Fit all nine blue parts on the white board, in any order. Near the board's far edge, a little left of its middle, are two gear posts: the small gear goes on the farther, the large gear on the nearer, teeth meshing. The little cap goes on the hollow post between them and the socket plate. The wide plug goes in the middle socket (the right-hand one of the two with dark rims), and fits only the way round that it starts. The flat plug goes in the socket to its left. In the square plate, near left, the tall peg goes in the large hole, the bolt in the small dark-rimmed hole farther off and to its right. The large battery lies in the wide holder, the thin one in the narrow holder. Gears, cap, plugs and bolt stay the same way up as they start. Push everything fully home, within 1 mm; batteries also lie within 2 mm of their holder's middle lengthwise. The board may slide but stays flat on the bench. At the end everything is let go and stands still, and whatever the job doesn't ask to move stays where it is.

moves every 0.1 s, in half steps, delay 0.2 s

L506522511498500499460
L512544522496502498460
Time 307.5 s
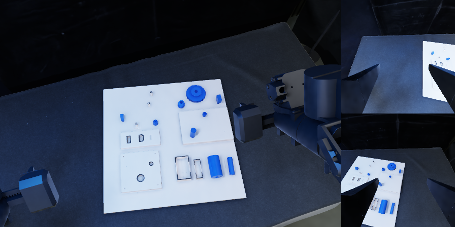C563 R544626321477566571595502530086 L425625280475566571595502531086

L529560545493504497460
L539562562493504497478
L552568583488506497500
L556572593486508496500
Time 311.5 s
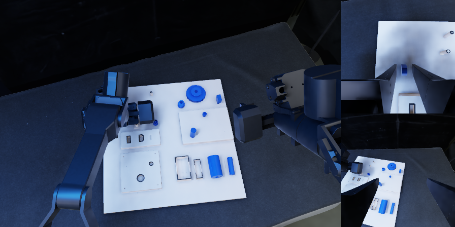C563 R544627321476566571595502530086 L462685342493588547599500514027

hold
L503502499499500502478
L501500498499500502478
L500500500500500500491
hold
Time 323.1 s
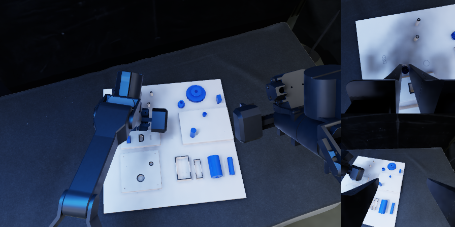C563 R544627321476566571595502530086 L473682336501591542600501495009

L499506502
L499506502
L502508501
L500510500
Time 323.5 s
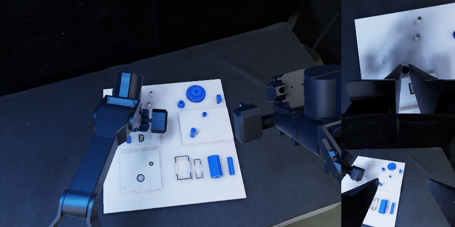C563 R544627321476566571595502530086 L473683336501590543600501495009

L500508500
L499508497
L499506497
L499506497
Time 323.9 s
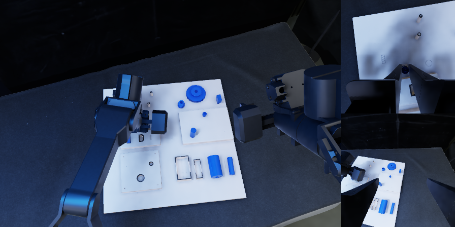C563 R544627321476566571595502530086 L473684336501590543600501495009

L501506498
L501506498
L501504498
hold
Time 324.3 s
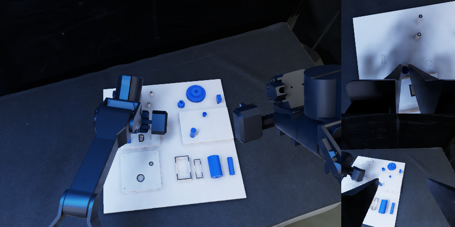C563 R544627321476566571595502530086 L473684336501590543600501495009

L501506498
L501504498
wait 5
R497522507498500499460 L499498502502500501522
R496544514496502498460 L501496503503500499522
R491562527492504499460 L501496503503500499514
R489564537490506498478 L500488504
R486570548486508496500 L501482503
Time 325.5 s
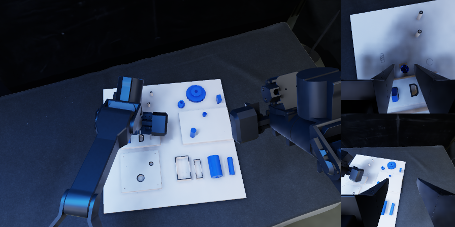C563 R543634324477568569596502529029 L473685335502590543600501495032

R483572556484508496500 L501470503
R481578561482508497500 L496450498
R479580565480508496500 L492434494
R479580565480510496500 L475418477504494500500
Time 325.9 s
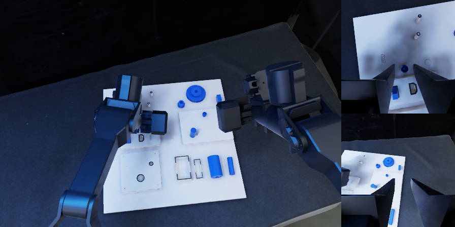C563 R540648334483576563597502524028 L473681335502590543600501495032

R479578565480510496500 L459412459506490500500
R479572561481510494500 L436416436506486500500
R480566559483508495500 L424418423506484500500
R485556550486506496500 L410428410508482501500
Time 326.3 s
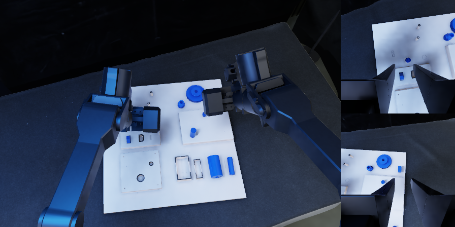C563 R537664347490585552599502517028 L466665328499589545600501500032

R488548545488506497500 L404434403510480502500
R491532531490504498500 L397460398510478502500
R491520520494504500500 L397476398510480502500
R496510509 L402490402510480502500
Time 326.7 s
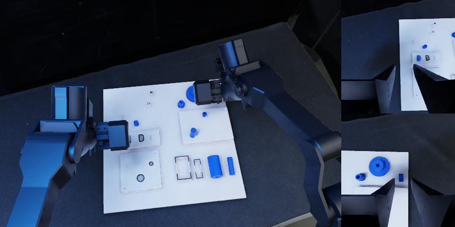C563 R534674355494589545599500513028 L447653308492587549599501514032

R497504501 L409496407510482502500
L421504419508484501500
L429508431508486501500
L451508451506490500500
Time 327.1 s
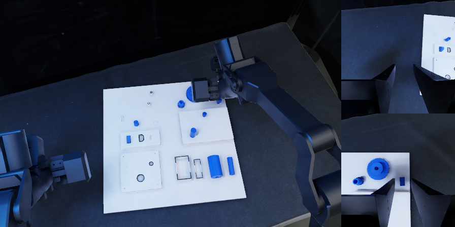C563 R534675356494590544599501512028 L428653289484584551596501527032

L466506468506494500500
L488500488
L496496498
L501494503
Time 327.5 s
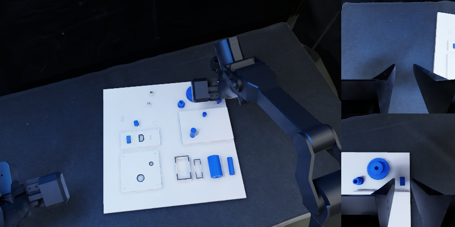C563 R534676356494590544599501512028 L421655281482583553595500532032

L499492502
L497492501
L499494502
L499494502
hold
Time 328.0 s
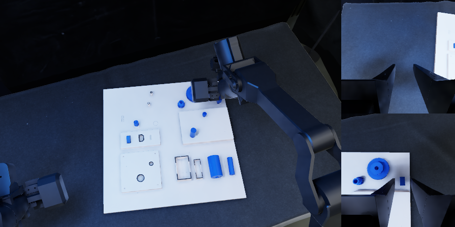C563 R534675356494590544599500512028 L421655282482583553595500531032

hold
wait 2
R501508503
R500514504500498500500
R500526504500496500500
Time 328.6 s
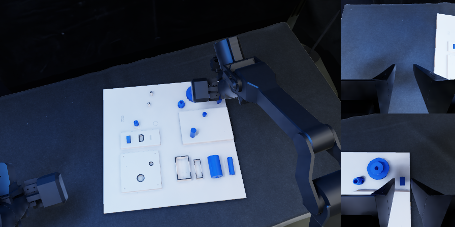C563 R534676356494590544599500512028 L421654282482582554595500531032

R500534504500494500500
R501540503
R499538502
R499530502
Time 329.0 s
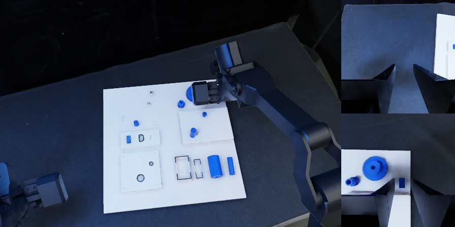C563 R534683357493590544599500515028 L421654282482582554595500531032

R500522500
R498510499
hold
hold
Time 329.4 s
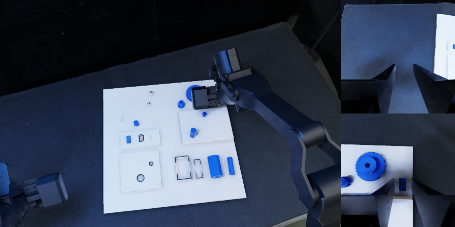C563 R534686357493590544599500515028 L421654282482582554595500531032

hold
R499500502500500500478
R500500500500500500478
R500500500500500500491
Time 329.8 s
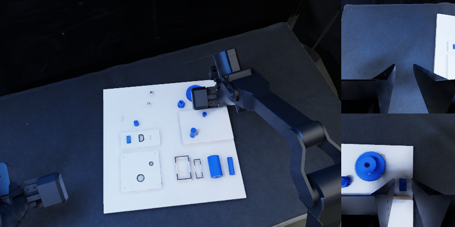C563 R534686357493590544599500515012 L421654282482582554595500531032

hold
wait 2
R500490500
R499482497
R483466489
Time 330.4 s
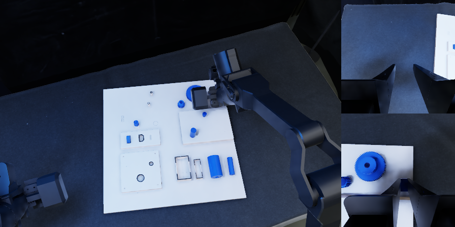C563 R534686357493590544599500515009 L421654282482582554595500531032

R467456482498500499500
R439458466496500500500
R423464457493502501500
R403480446493502501500
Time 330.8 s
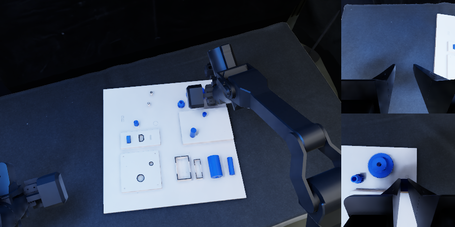C563 R525678352494591542599500515009 L421654282482582554595500531032

R395492441493502501500
R386500435492502499500
R382500435491502501500
R386508437491502501500
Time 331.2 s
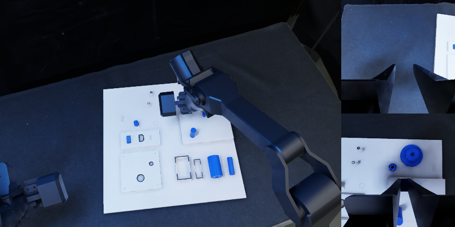C563 R504676340495593537599500514009 L421654282482582554595500531032

R391512439491502501500
R405520447494502500500
R417524454494502500500
R441520469
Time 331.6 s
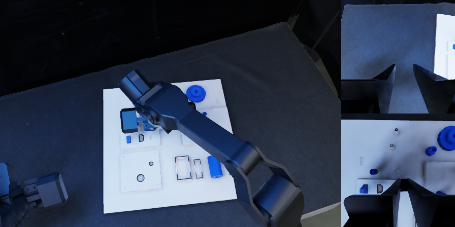C563 R485678330496594533599500513009 L421654282482582554595500531032

R461514479
R482510492
R494510498
R502508501
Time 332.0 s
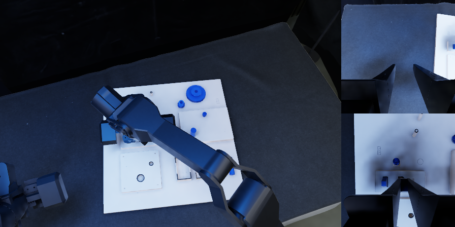C563 R476682325496595531599500512009 L421654282482582554595500531032

R500504500
hold
hold
hold
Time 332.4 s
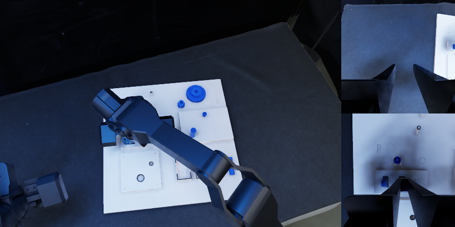C563 R477684325497595531599500512009 L421654282482582554595500531032

hold
R500502500
R500506500498500499500
R499508502
R498506504
R500504504506500502500
R500504504512500503500
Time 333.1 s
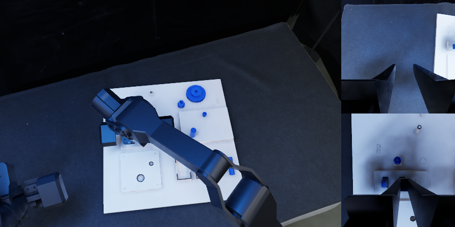C563 R477684325497595531599499512009 L421654282482582554595500531032

R500506500519500501500
R500504496523502503500
R500504496514500502500
R500504500
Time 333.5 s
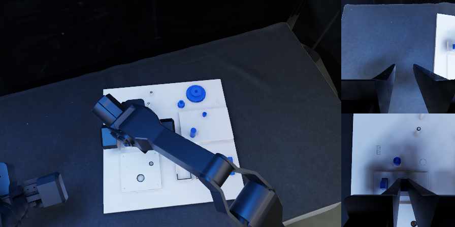C563 R477686325495591541599500512009 L421654282482582554595500531032

R499506502
R500510500
R503510499
R500506500
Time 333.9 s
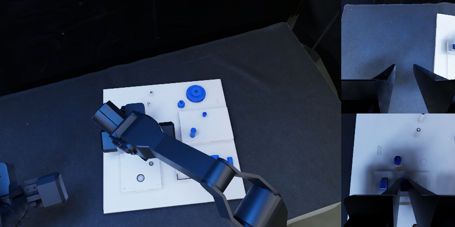C563 R477686325494590543599500512009 L421654282482582554595500531032

R503508499
R503506499
R503506499
R501506498
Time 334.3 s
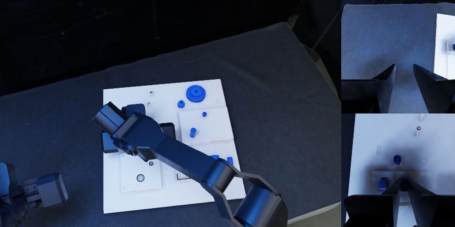C563 R477687325494590544599501512009 L421654282482582554595500531032

R501504498
R500504500
R500504500
R503504499
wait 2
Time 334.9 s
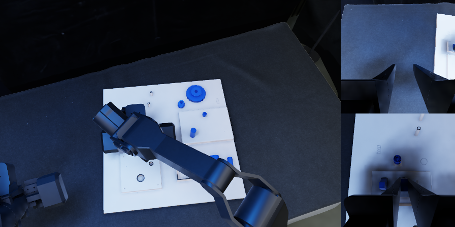C563 R477687325494590544599501512009 L421654282482582554595500531032

hold
hold
hold
R500500500500500500524
R499496502500500500524
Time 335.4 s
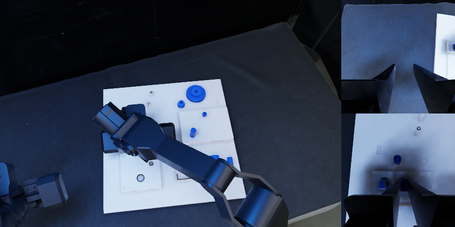C563 R477687325494590544599501512012 L421654282482582554595500531032

R497498501500500500516
R498494504
R499488502
R499480502
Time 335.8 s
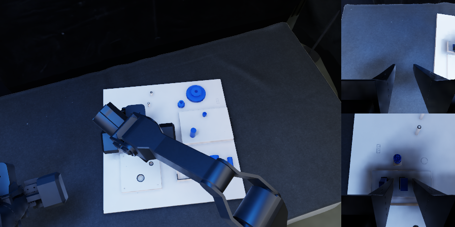C563 R477687325494590543599500512033 L421654282482582554595500531032

R501468503
R501458503
R515462517505496504500
R530470532507490503500
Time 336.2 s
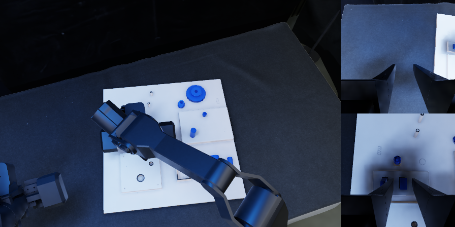C563 R477683325495590543599500512033 L421654282482582554595500531032

R550482556512484503500
R562488569514480502500
R573496579516478503500
R581498582516478503500
